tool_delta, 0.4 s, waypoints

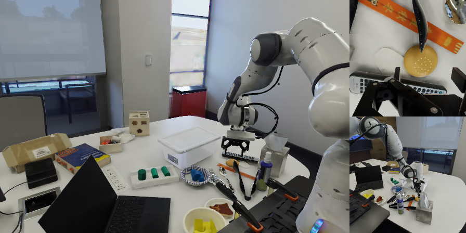R 347 606 1060, 0 100 1, -98 0 19, 83. Camera 664, 1 34 94, 100 -3 0

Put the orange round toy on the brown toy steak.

R496500553500502500501
